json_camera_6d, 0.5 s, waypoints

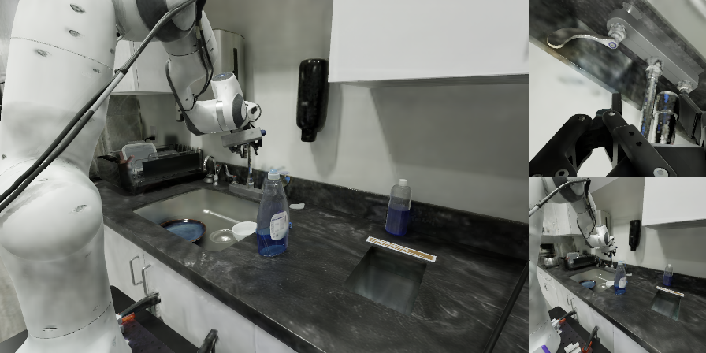R -64 -91 1053, 19 62 76, -98 20 8, 56. Camera 558, 1 -96 -27
{"arm": {"position": [-0.064, -0.091, 1.053], "rotation": [0.100, 0.762, -0.640, -0.977, 0.198, 0.082], "gripper": 0.056}}

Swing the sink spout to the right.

{"arm": {"position": [-0.042, -0.094, 1.057], "rotation": [0.232, 0.755, -0.613, -0.962, 0.271, -0.031], "gripper": 0.056}}
